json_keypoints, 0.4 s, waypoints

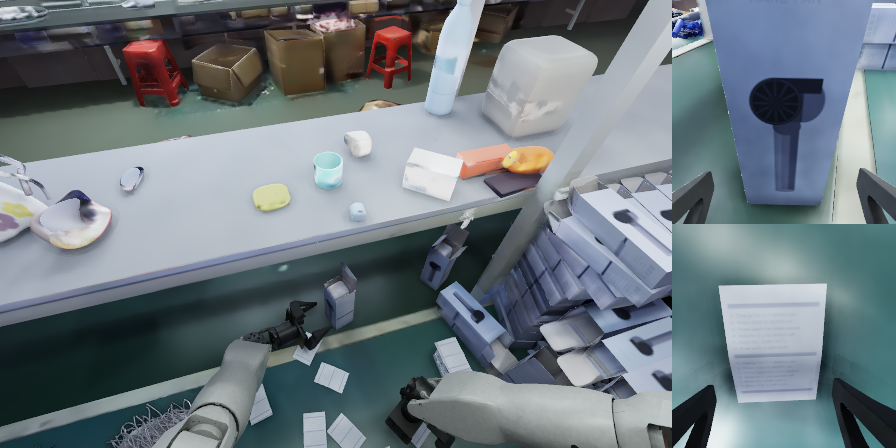R 342 -119 24, 1 0 -100, -71 71 0, 75. L 595 106 72, 52 -83 -20, -85 -53 2, 87. Base. Head 0 49. Camera 158 60 992, 66 0 -75, 0 -100 0
{"right": {"points": [340.7, -119.6, 143.8, 375.2, -152.8, 24.0, 308.2, -85.8, 23.6]}, "left": {"points": [533.3, 205.6, 95.8, 549.7, 77.1, 73.3, 640.8, 134.0, 71.5]}, "base": [0.0, 0.0, 0.000], "head": [0.000, 0.850]}

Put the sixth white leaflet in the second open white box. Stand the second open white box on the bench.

{"right": {"points": [343.0, -119.5, 140.4, 378.0, -153.2, 20.6, 310.4, -85.2, 20.1]}, "left": {"points": [547.6, 181.3, 94.8, 562.7, 52.4, 72.6, 654.9, 108.8, 71.3]}, "base": [-0.3, 0.1, 0.000]}
